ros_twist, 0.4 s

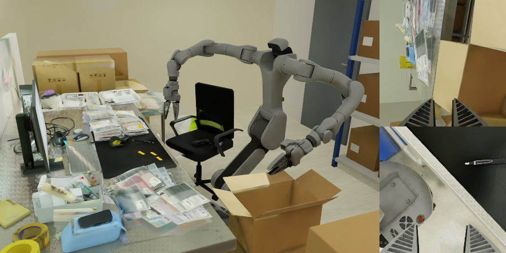R 306 -285 141, 12 13 -98, 73 -68 0, 64. L 56 502 100, 92 13 -38, -36 -14 -92, 23. Base. Camera 906 1710 841, -32 -88 -34, -94 34 0

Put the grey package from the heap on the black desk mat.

right_twist: {linear: {x: 0.000, y: 0.000, z: 0.000}, angular: {x: 0.00, y: 0.00, z: 0.00}}
right_gripper: {position: 0.064}
left_twist: {linear: {x: 0.000, y: 0.000, z: 0.000}, angular: {x: 0.00, y: 0.00, z: 0.00}}
left_gripper: {position: 0.023}
cmd_vel: {linear: {x: 0.048, y: -0.001}, angular: {z: 0.000}}
